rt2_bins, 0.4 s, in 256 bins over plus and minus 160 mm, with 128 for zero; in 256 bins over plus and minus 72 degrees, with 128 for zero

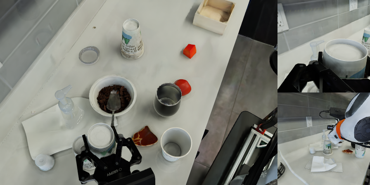R 426 158 227, 84 -52 -13, -54 -83 -13, 66. Camera 242 255 789, 27 -38 -88, -81 -58 0

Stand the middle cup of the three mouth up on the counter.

0 93 119 118 134 118 117 64
